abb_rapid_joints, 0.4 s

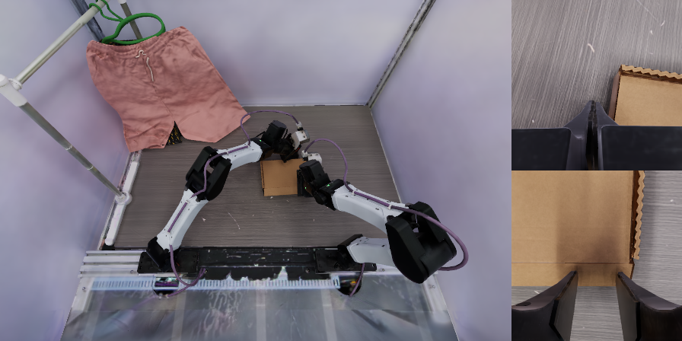R joints 29 75 31 -11 16 20, 265 -194 44, 63 4 -78, 7 -100 1, 35. L joints -42 146 112 -2 30 20, 427 -180 30, 19 -84 -51, -98 -22 0, 0. Camera -116 -7 855, 49 1 -87, -1 -100 -1
T_ROB_R: MoveAbsJ [29.3,75.0,31.5,-10.8,16.1,20.3], vmax, fine, tool0;
T_ROB_R: g_MoveTo 35.1;
T_ROB_L: MoveAbsJ [-42.2,146.2,112.5,-1.9,29.6,19.8], vmax, fine, tool0;
T_ROB_L: g_MoveTo 0.0;

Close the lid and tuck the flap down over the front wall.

T_ROB_R: MoveAbsJ [37.7,72.1,30.2,-14.3,22.1,28.5], vmax, fine, tool0;
T_ROB_R: g_MoveTo 35.9;
T_ROB_L: MoveAbsJ [-42.2,146.2,112.5,-2.0,29.6,19.7], vmax, fine, tool0;
